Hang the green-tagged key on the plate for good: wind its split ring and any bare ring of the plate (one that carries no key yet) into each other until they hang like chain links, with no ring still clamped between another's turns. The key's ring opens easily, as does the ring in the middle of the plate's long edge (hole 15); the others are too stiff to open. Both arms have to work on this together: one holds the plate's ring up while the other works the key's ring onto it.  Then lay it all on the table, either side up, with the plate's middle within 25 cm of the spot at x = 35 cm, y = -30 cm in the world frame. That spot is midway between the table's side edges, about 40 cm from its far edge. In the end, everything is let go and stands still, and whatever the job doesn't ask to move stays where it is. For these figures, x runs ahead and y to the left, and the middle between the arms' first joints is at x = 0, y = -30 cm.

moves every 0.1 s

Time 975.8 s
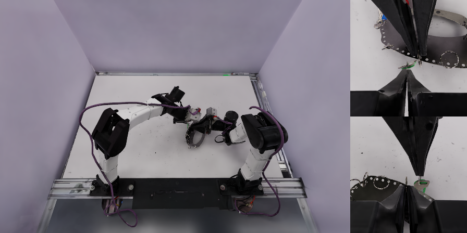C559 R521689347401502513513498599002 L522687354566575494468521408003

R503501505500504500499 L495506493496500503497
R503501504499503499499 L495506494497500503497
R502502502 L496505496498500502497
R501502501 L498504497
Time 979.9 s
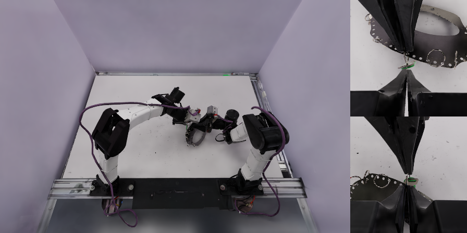C559 R522689349401503515515498599002 L521689353564577493467519407003

R501502500
R500502500
R500503499
R500503499
R500502499
R500502499
R500502499
R500502499
R500502499
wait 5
R500501499
hold
hold
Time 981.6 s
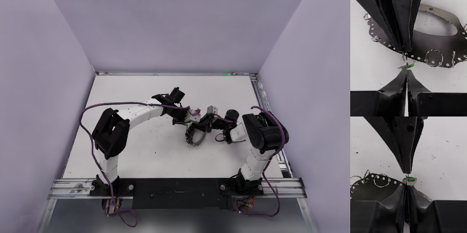C559 R522689349401503515515498599002 L521689353564577493467518407003

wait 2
R500501498
R500501498
R500501498
R500501498
R500501498
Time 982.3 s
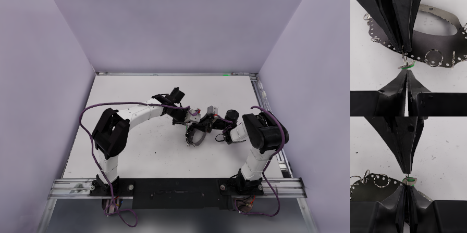C559 R522689349401503515515498599002 L521689352564577492467518407003

R500501498
hold
hold
hold
hold
R499501500
R498501500
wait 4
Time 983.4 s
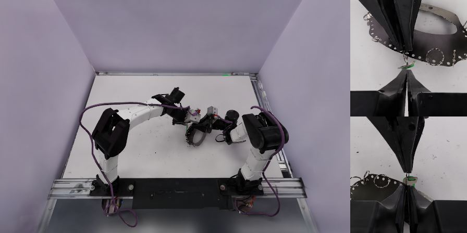C559 R522689349401503515515498599002 L521689352564577492467518407003

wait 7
R499500501
hold
hold
hold
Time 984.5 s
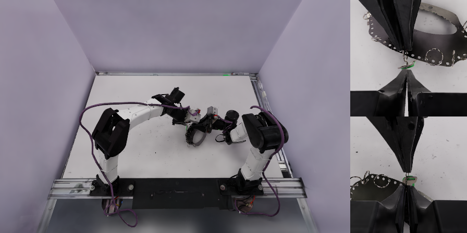C559 R522690349401503516516498599002 L521689352564577492467518407003

hold
hold
hold
R499499499
R499499499
R499499499
R499499499
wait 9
R499499499
R499498499
R499498499
